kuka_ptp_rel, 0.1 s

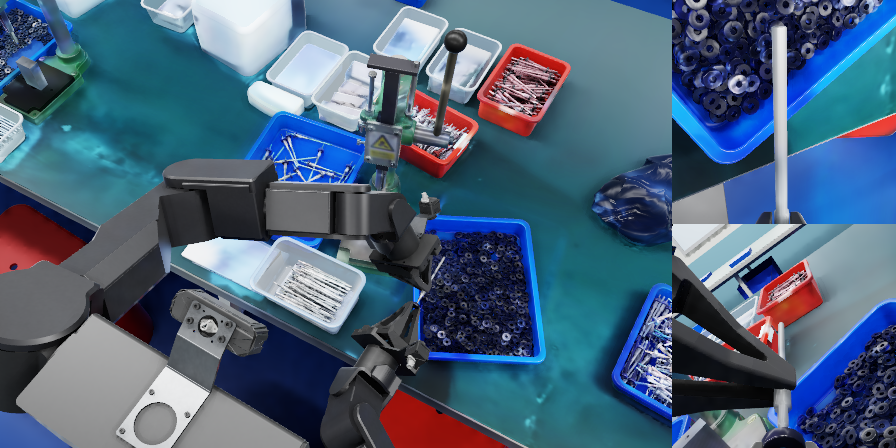R joints -7 22 55 -119 -62 -58 -32, 384 -105 165, 100 -3 1, -2 -82 -57, 13. L joints 62 -8 -70 89 110 65 -48, 433 -104 176, -1 -53 -85, -3 -85 53, 6. Camera -81 -236 1137, 47 27 -84, 50 -86 0

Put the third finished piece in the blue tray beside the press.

R: PTP_REL {A1 -0.46, A2 -0.07, A3 -0.21, A4 0.31, A5 -0.26, A6 0.09, A7 0.25}
R: GRIP(0.0)
L: GRIP(0.0)
